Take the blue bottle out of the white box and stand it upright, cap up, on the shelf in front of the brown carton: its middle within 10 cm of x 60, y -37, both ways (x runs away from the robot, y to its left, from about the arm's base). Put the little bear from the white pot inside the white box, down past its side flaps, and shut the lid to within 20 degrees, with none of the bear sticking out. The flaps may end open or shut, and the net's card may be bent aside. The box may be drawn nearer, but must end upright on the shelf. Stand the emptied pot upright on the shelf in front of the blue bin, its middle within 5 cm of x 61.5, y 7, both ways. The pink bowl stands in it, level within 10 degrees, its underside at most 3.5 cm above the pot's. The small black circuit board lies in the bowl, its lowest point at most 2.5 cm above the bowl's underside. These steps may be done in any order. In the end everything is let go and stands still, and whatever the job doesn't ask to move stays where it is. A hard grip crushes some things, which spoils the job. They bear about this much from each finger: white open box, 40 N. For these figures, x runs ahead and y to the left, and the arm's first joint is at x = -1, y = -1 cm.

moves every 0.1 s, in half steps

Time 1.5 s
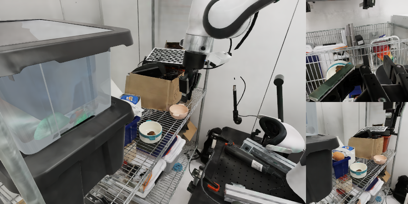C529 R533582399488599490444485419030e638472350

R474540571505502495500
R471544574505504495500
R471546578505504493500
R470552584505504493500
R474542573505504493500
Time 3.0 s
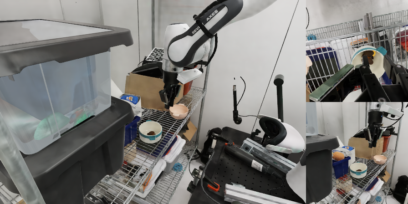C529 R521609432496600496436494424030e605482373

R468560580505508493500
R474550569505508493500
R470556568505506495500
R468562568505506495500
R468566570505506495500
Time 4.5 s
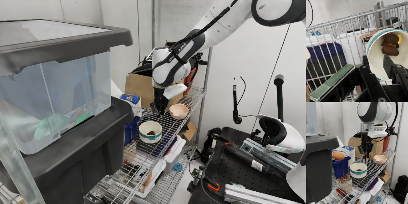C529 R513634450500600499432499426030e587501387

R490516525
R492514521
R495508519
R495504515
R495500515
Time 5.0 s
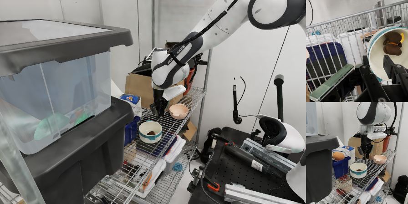C529 R512636451500600499432499427030e586503388

R496500513
R496500513
R498500512
R499502508
hold
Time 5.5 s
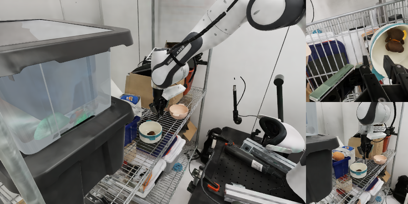C529 R512636453500600500432500427030e586503388

hold
hold
R501498496
R501498496
R501498496
R503498496
R502498498
R502498498
R502498498
R502498498
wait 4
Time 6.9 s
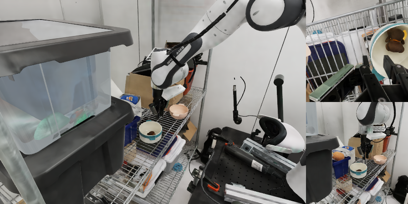C529 R512636453500600500432500427030e585504389

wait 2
R496524501
R493544505
R491560507
R486568510
R484560513
R482552513
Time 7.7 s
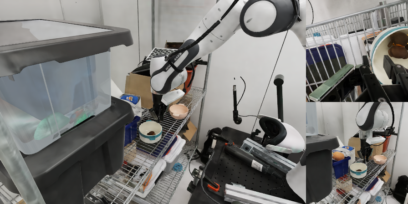C529 R512644453502600499432500427030e583508391

R484544513
R486538512
R486534512
R488532510
R488532510
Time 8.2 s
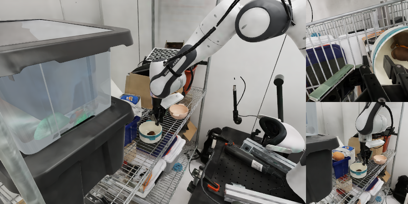C529 R512648453502600499432500427030e581511392

R488534510
R488528508
R488524508
R488518508
R488514508
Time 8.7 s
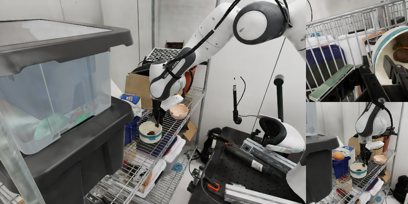C529 R511651453502600499432500427030e581513393

R488512508
R488512508
R491512507
R493510503
R496506501
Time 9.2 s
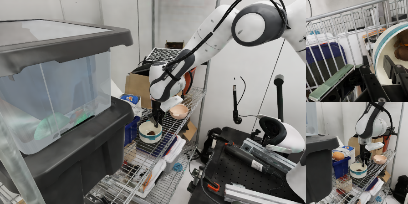C529 R510652454500600500432500427030e580514393

hold
hold
R498496498
hold
hold
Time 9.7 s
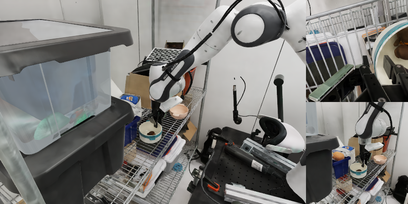C529 R510652455500600500431500427030e580515393

hold
hold
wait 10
R502498498500500500470
R502498498500500500470
R502498498500500500473
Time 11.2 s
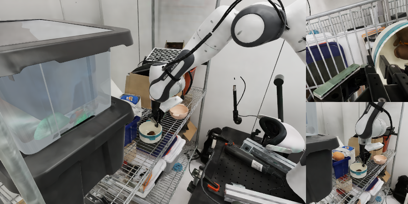C529 R510652455500600500431500427011e580515393

R502498498500500500484
R502498498500500500494
R504500499
R506502499
R506502499
R506502499
R504502499
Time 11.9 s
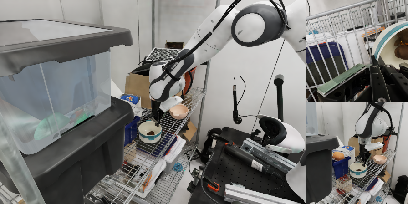C529 R510652454499600500431500427004e580514393

R504502501
hold
R507478469
R513454437
R510454415
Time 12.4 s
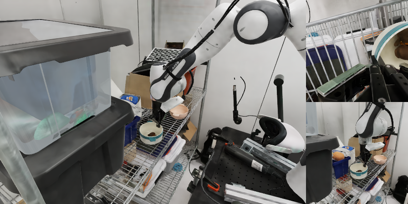C529 R511651450501600499432499427004e581512391

R505458412
R501468421
R502480438504506503496
R502486454504508503496
R498488475504508503496
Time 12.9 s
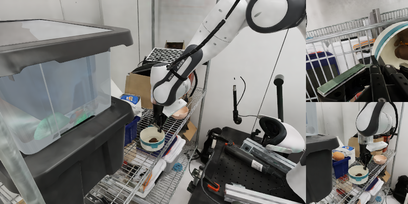C529 R513648435501600498433499426004e582504385

R493496491504506503496
R488502500504506503496
R485508504504506503496
R483510503506506503496
R481516503506506503496
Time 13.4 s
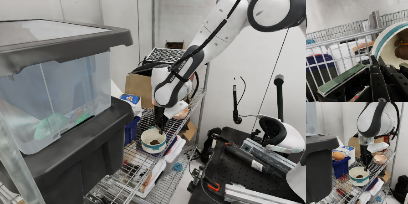C529 R514649433502600498433500426004e582504384

R479520505506506503496
R479520507504506503496
R478516509503506505496
R476512510503506505496
R476508512505506505496
